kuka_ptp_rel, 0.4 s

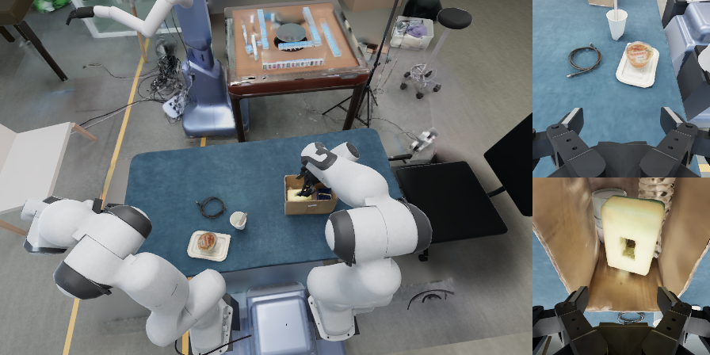R joints -11 -3 8 -144 48 134 13, 458 -183 171, 8 52 -85, -99 13 -1, 77. L joints 35 13 20 -116 -29 88 109, 340 527 221, 1 -71 -71, -100 -3 1, 85. Camera -101 -3 1233, 50 -3 -86, -11 -99 -3

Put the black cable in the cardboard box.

R: PTP_REL {A1 2.01, A2 -5.51, A3 3.85, A4 2.44, A5 -5.42, A6 -2.06, A7 13.53}
R: GRIP(39.8)
L: GRIP(85.0)
